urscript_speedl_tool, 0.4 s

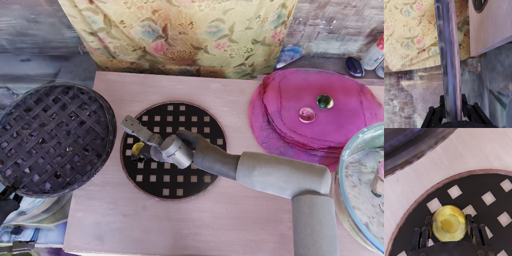R -177 908 356, -55 77 33, 52 0 85, 55. L -489 806 208, 43 -3 90, 1 100 3, 24. Camera 948, 0 90 43, 100 0 0

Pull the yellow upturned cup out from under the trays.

speedl(in_tool([0.019, 0.002, -0.045, 0.00, 0.00, 0.00]), a=5) # right
rq_move(76) # right
speedl(in_tool([0.000, 0.000, 0.000, 0.00, 0.00, 0.00]), a=5) # left
rq_move(255) # left
